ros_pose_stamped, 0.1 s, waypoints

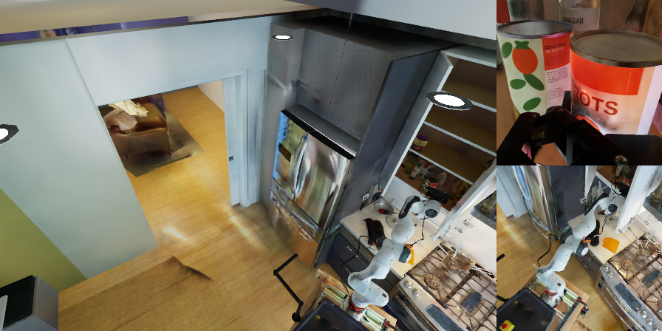R 950 -138 604, 99 -4 -17, -4 -100 -1, 75. Camera -1034 161 2027, 58 49 -65, 65 -76 0
pose: {position: {x: 0.9498, y: -0.1383, z: 0.6045}, orientation: {x: 0.764, y: -0.019, z: 0.645, w: 0.008}}
gripper: {position: 0.0750}

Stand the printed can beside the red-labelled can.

pose: {position: {x: 0.9531, y: -0.1472, z: 0.5986}, orientation: {x: 0.766, y: -0.013, z: 0.642, w: 0.013}}
gripper: {position: 0.0348}
